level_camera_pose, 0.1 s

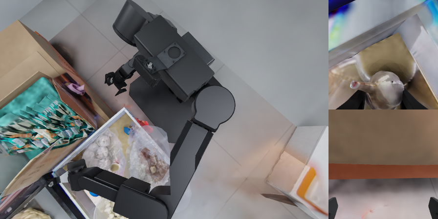R -337 992 286, -69 56 -46, -63 -16 76, 99. L -397 770 -156, -48 88 4, -20 -15 97, 38. Base. Camera 801, 0 99 15, 100 0 0
R416748321431556454437484576099 L401693211452588504480485597038 B500500500

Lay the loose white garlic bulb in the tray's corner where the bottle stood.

L401693211452588504480485597051
